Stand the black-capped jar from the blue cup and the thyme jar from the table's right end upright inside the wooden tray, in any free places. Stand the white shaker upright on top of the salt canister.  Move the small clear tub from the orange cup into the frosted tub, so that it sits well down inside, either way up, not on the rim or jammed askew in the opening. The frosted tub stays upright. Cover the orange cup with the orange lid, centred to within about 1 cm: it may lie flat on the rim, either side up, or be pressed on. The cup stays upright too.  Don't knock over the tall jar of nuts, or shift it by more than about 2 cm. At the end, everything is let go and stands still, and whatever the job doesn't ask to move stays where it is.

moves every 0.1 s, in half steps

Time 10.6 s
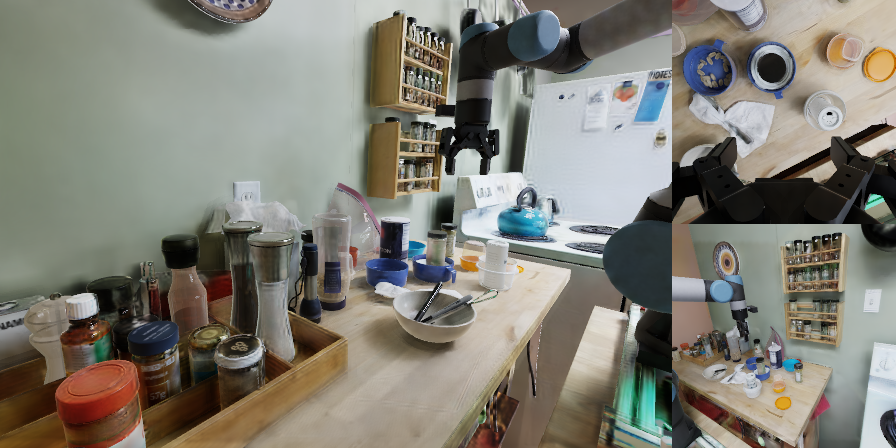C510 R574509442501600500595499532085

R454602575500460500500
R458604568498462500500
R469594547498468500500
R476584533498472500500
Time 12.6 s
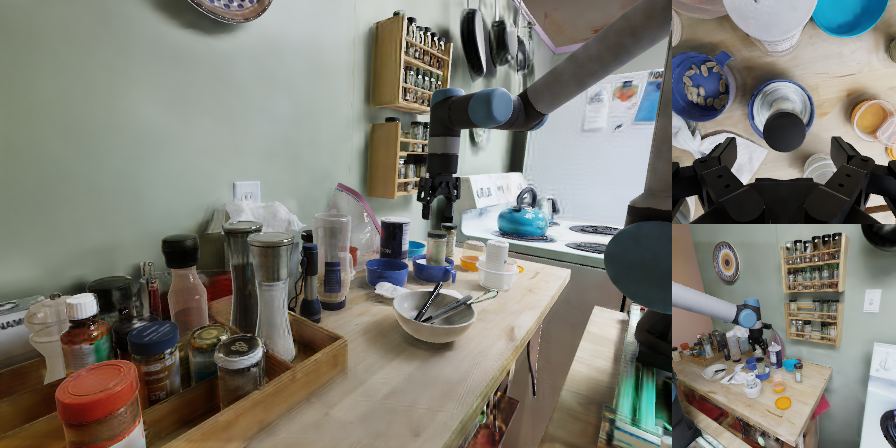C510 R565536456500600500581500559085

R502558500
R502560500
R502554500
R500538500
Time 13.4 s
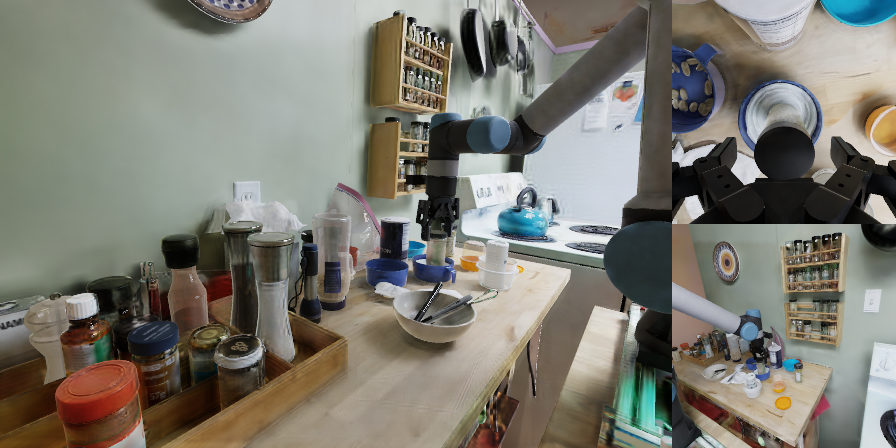C510 R565549456500600500581500559085

hold
R500500502500500500460
R500500502500500500460
R500500502500500500460
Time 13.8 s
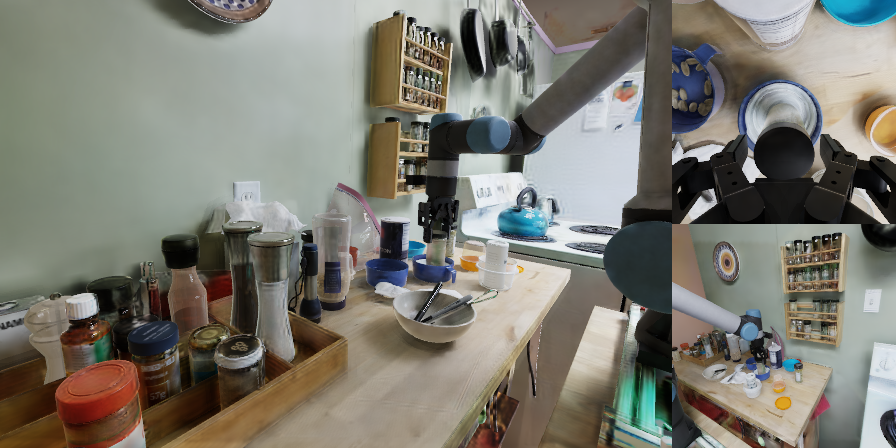C510 R565549456500600500581500559059

R500500500500500500460
R500500500500500500460
R500500500500500500460
R500500500500500500460
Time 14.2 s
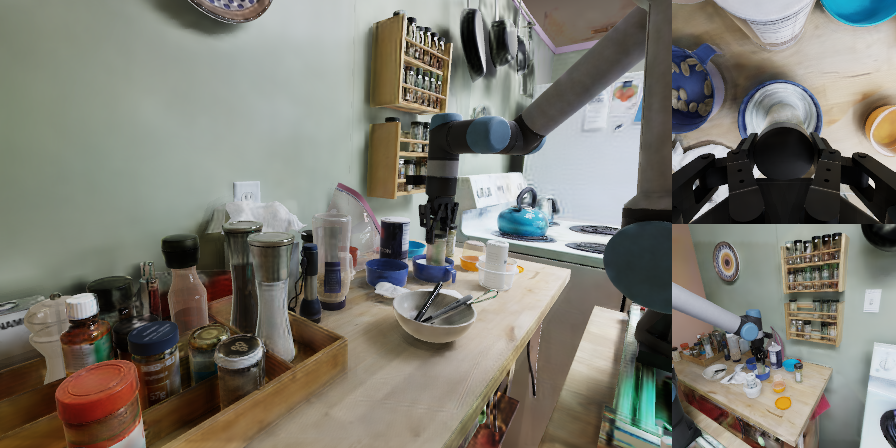C510 R565549456500600499581500559046

R500500500500500500460
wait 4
R500486500502498500490
R500472500502496500490
R500442500500492500490
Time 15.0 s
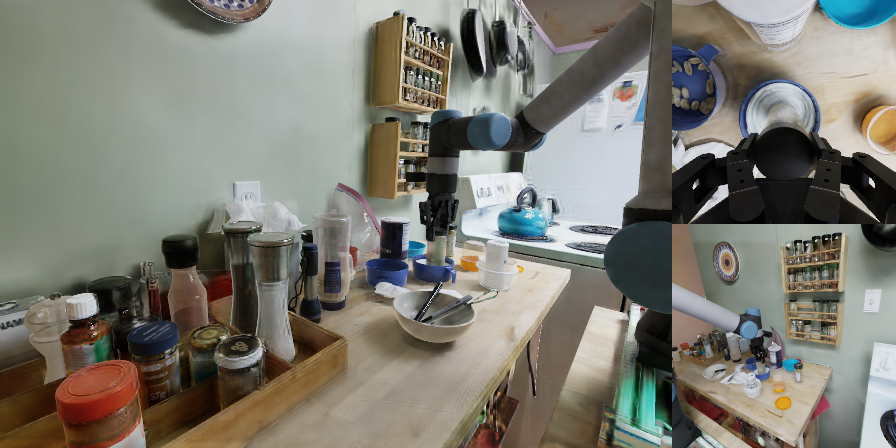C510 R565546456500600500580500560046

R500422500500488500490
R497394496500484500490
R494380491502482500490
R482388469500482500490
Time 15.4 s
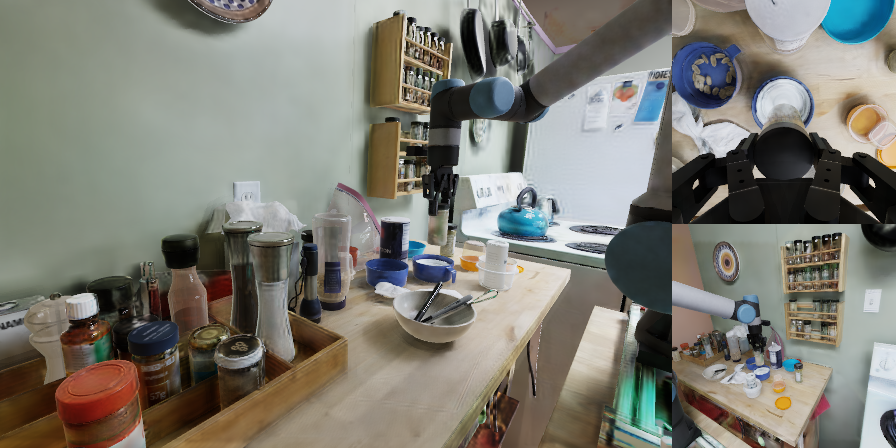C510 R565528455500600499574500568046

R471408449502482500490
R452442414500482500490
R442462393502480502490
R434482377500478502490
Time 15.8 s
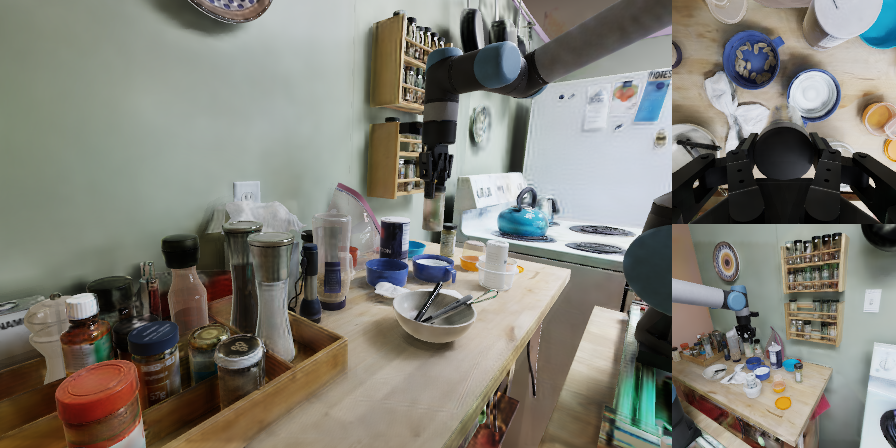C510 R556518439500600500565500576046

R434488373500478500490
R431494369500478500490
R431494369500478500490
R433494371500478500490
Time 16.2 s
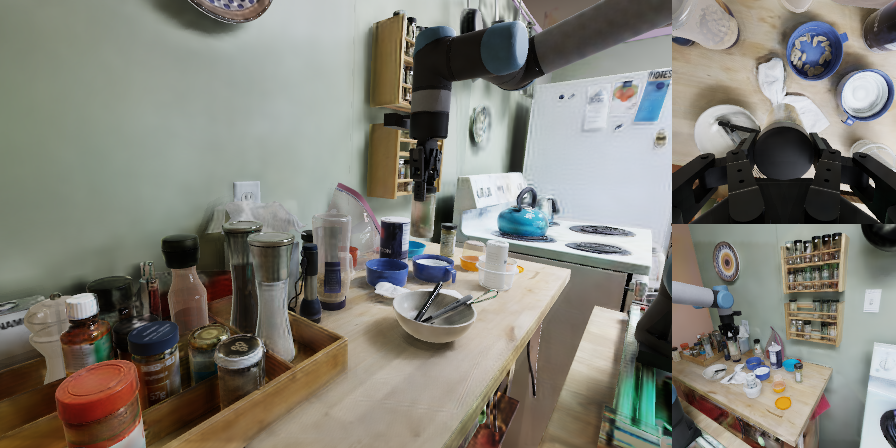C510 R543517416500600500553500585046

R433492371500478500490
R433494369502478500490
R431494369502478500490
R431494371500478500490
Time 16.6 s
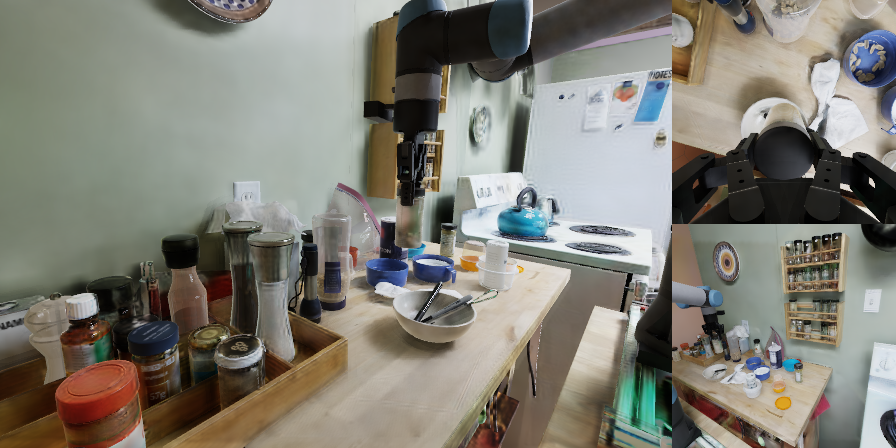C510 R531516392500600500541500591046

R430494373500478500490
R432496373500478500490
R431496371500480500490
R428496374500480500490
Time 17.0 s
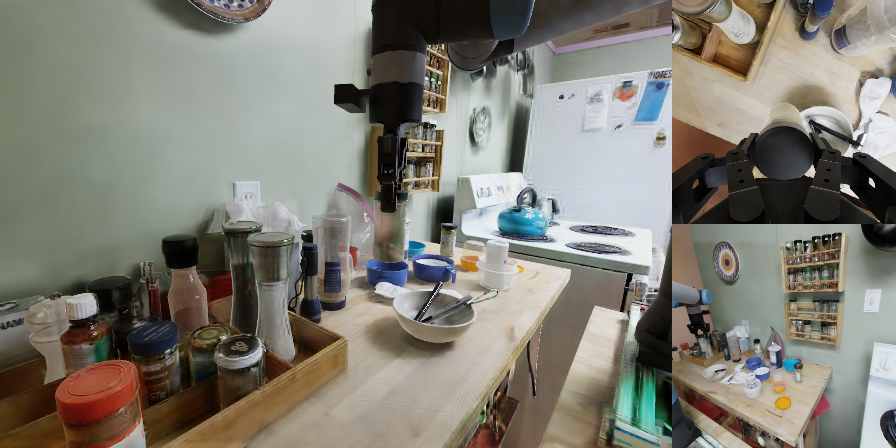C510 R518515369500600500528500596046

R422494377500478500490
R412496385500478500490
R407496390500478500490
R394498401500478500490
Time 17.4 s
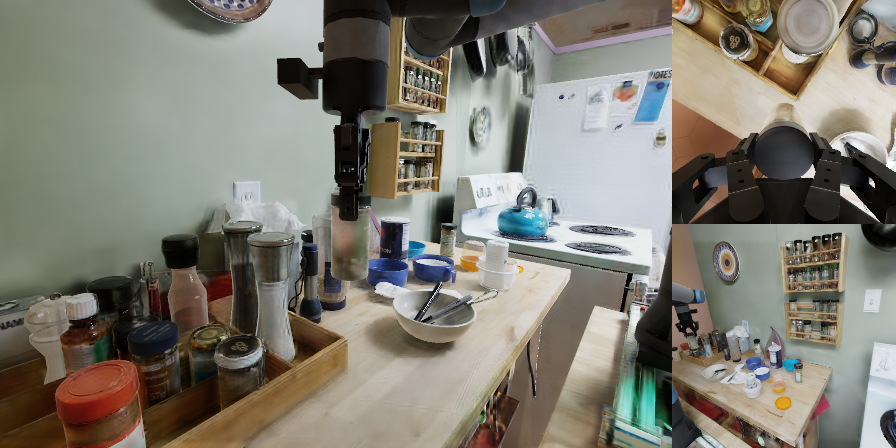C510 R501514348500600500514500599046

R389498406500478500490
R384500421500478500490
R384502430500480498490
R398502447500482498490
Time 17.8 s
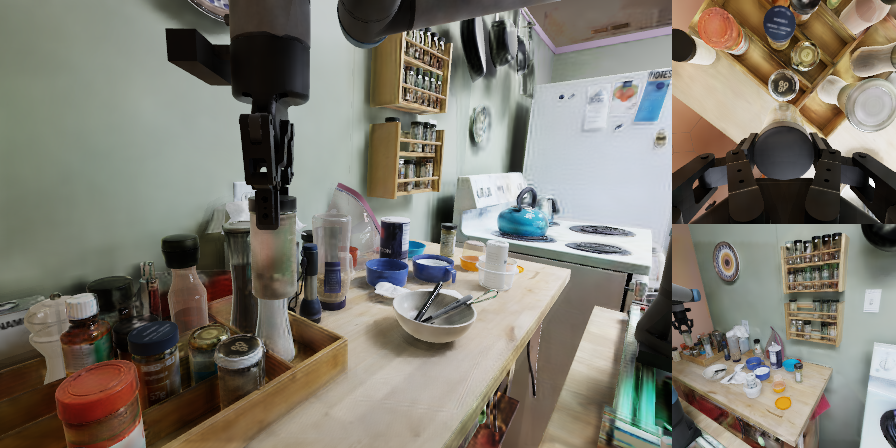C510 R480514334500600500501500600046

R414502456500486500490
R441500471500490500490
R459500478500492500490
R482500489
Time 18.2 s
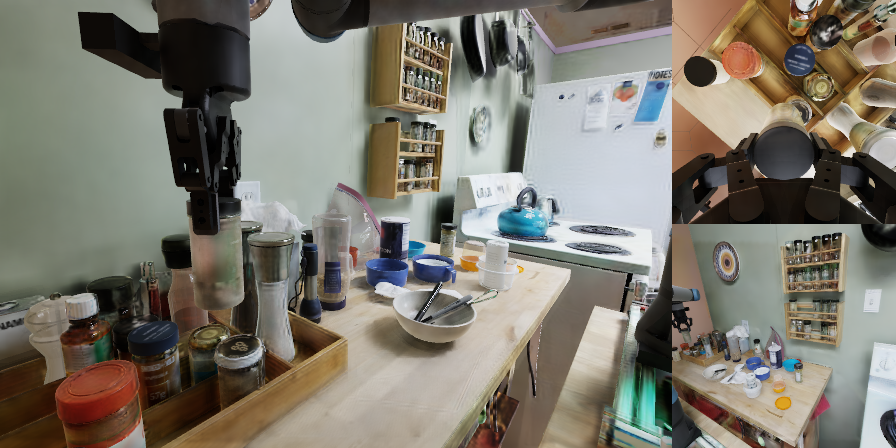C510 R469514329500600500495500600046

R495502495
hold
hold
hold
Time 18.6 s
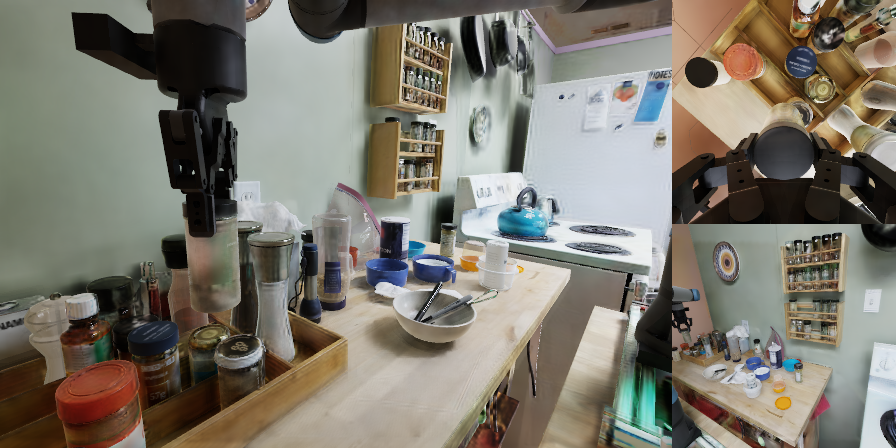C510 R469515328500600500494500600046

hold
R490500492
R479502486
R465518477
R458532472
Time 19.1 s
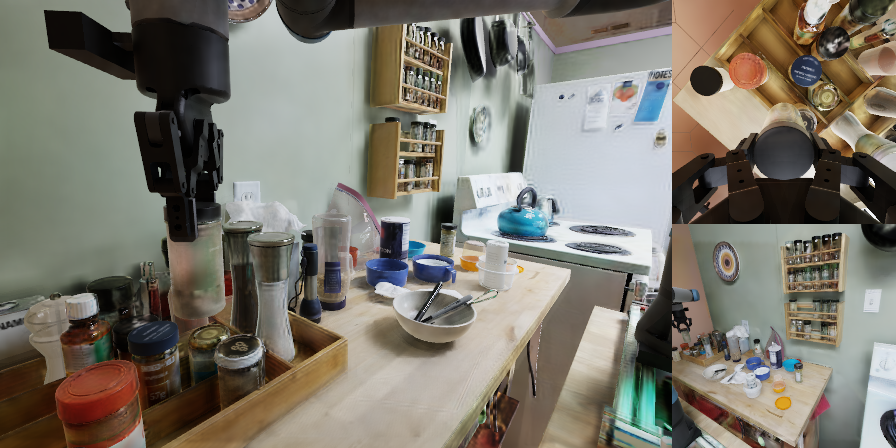C510 R464516325500600500494500600046

R467564476
R479584486
R493610495
R496620499
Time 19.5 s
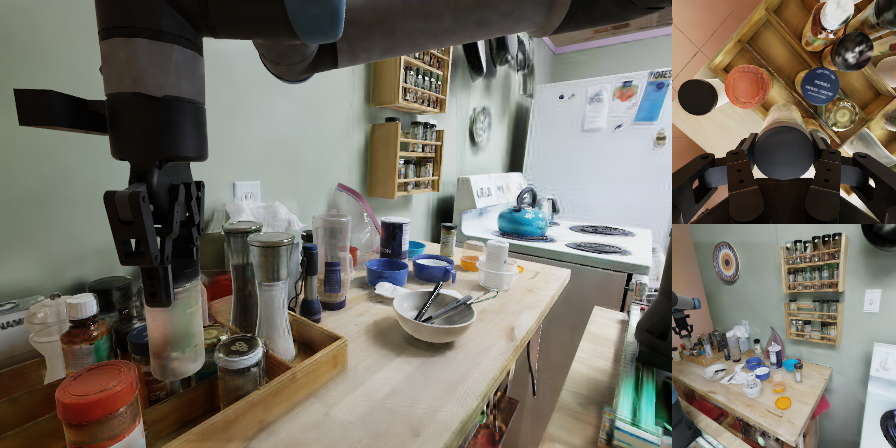C510 R461532323500600500494500600046

R500612500
R502596500
R502570500
R500554500
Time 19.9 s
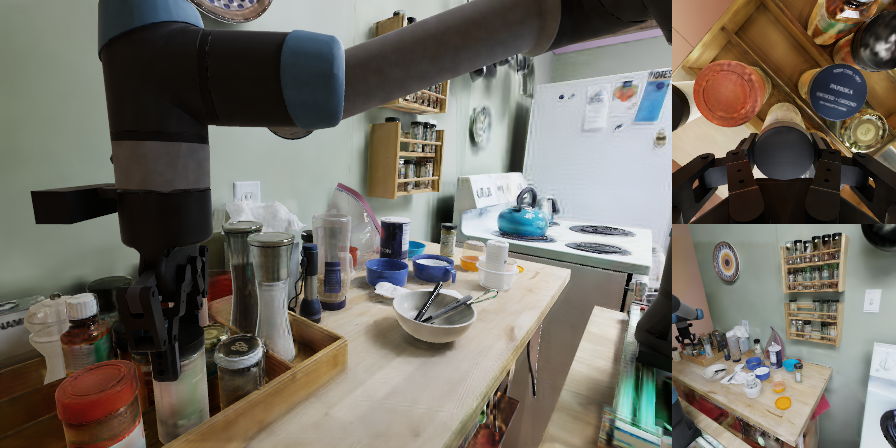C510 R461548323500600500494500600046

R500534500
R502528500
R502516500
R502510500
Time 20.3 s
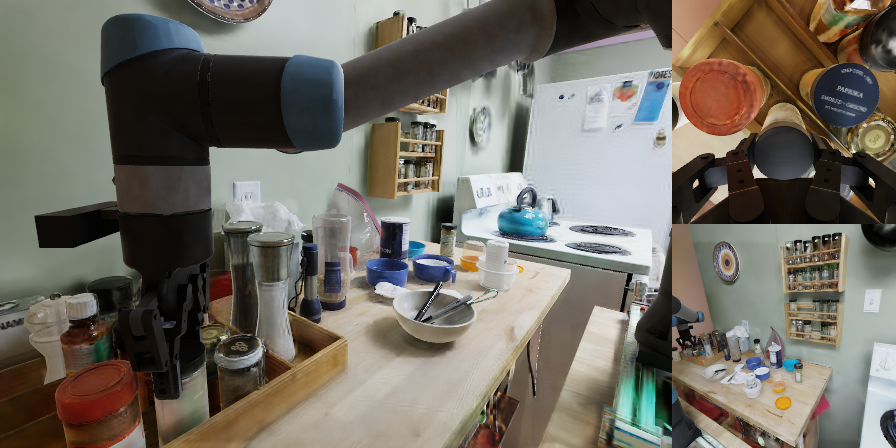C510 R461552323500600500494500600046

R500506500
R500504500
hold
hold
